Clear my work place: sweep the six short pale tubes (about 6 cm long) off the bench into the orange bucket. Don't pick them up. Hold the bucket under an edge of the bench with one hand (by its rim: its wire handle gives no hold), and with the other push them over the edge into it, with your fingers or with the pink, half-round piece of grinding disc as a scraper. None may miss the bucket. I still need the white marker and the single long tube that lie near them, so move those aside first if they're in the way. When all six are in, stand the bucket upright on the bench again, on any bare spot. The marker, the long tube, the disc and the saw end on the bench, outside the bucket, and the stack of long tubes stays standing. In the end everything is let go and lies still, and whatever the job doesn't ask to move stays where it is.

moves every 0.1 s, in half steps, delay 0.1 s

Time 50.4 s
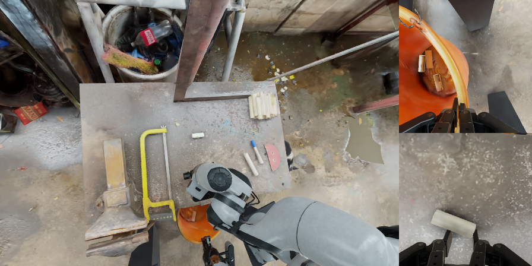C575 R546717233500600497402500481035e601558198 L561743151498599513509513401006e536602058

R556474398500506498500
R556474398
R555474400502504498500
R557474402502504498500
R559476404499502496500
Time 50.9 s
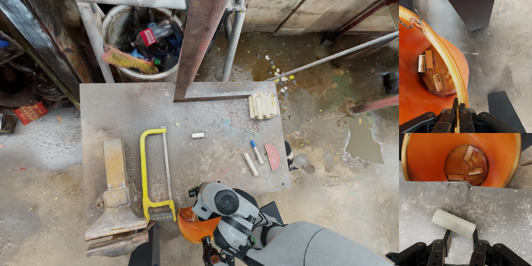C575 R552717214502600494401501483035e603554188 L561743151498599513509513401006e536602058

R560478409497500495500
R560478411491498492500
R562478411488498488500
R549450439489498490500
R538424468495498493500
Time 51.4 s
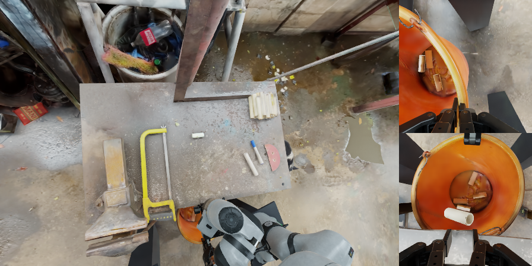C575 R559716197507599485402505483035e606551178 L561743151498599513509513401006e536602058

R522420526502502498500
R508428570508504503500
R499450617507506505500
R495470651508508503500
R492486671504510503500
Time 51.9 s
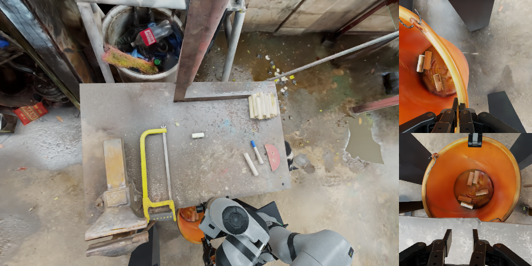C575 R558705209506599490401505485035e613550172 L561743151498599513509513401006e536602058

R485496676502510502500
R477508673500510502500
R472514670498510502500
R470516669498510502500
R469516671500512500500
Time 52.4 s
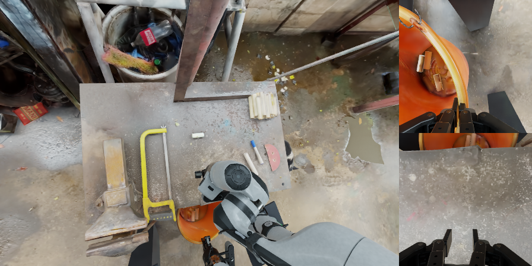C575 R554703244503600495400502492035e609553188 L561743151498599513509513401006e536602058

R471514672502512500500
R471512674502512500500
R472510670502512500500
R472508668502512500500
R474512646502510500500
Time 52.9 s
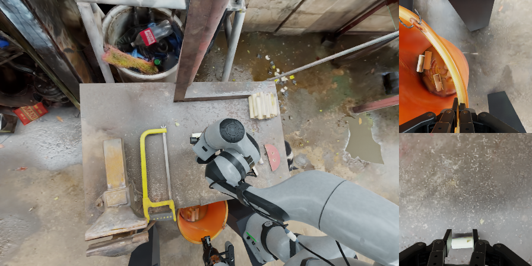C575 R548704277500600499400500499035e604561206 L561743151498599513509513401006e536602058

R477516626502508500500
R486534583
R492548549
R499550520
R501542508
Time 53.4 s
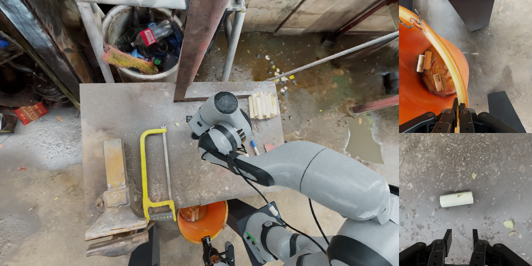C575 R546710293499600500400499502035e601569218 L561743151498599513509513401006e536602058

R499532506
R501524504
R501516504
R501514504
R501508504
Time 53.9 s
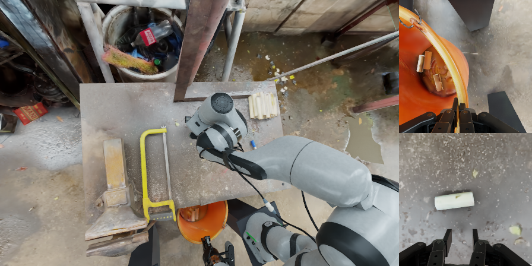C575 R545715293499600499400499502035e600572221 L561743151498599513509513401006e536602058

R501504504
R501500504
R501498504
hold
hold
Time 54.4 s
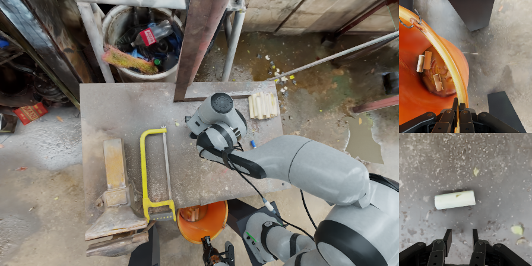C575 R546716294499600500400499502035e599573222 L561743151498599513509513401006e536602058

hold
hold
hold
hold
hold
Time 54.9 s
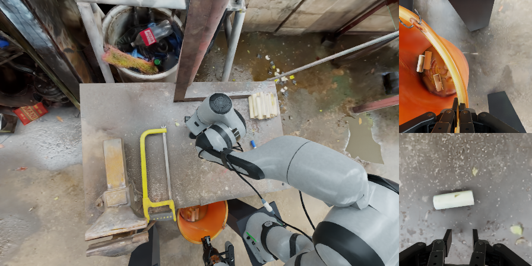C575 R546716294500600500400500502035e599572221 L561743151498599513509513401006e536602058

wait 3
R504496488
R508492477
R514488456500496500500
R519484432
R522482406500492500500
R525480389500490500500
R526478379500490498500
R529478377500490498500
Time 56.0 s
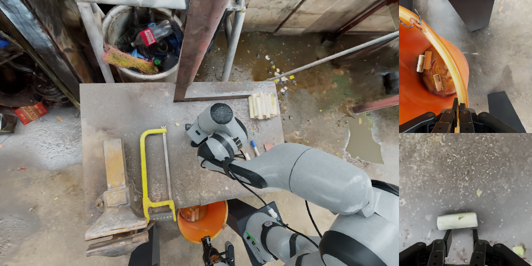C575 R547717282500600499400500498035e600569217 L561743151498599513509513401006e536602058

R529478377502488500500
R530480379502488500500
R532480380502488500500
R534480382502488498500
R532478382502488498500
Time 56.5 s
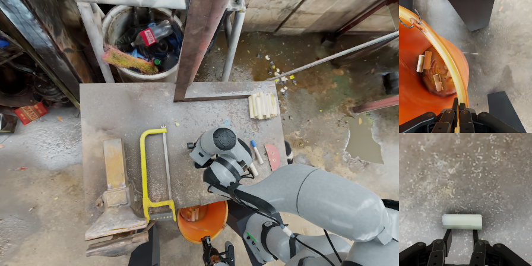C575 R549717263500600499400500490035e601563209 L561743151498599513509513401006e536602058

R532478384502488500500
R532478384502490500500
R533478386502490500500
R535478386
R535478388500498498500
